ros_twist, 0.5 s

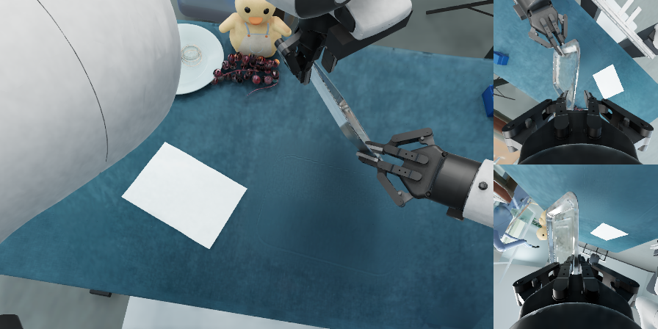R 437 -137 212, 40 86 -31, -89 27 -38, 9. L 496 -28 341, 1 -1 -100, -61 79 -2, 34. Camera 98 18 852, 42 6 -91, 13 -99 0

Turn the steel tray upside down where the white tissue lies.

right_twist: {linear: {x: 0.001, y: 0.001, z: 0.001}, angular: {x: 0.00, y: 0.00, z: 0.00}}
right_gripper: {position: 0.000}
left_twist: {linear: {x: -0.001, y: 0.000, z: -0.001}, angular: {x: 0.00, y: 0.01, z: -0.01}}
left_gripper: {position: 0.034}
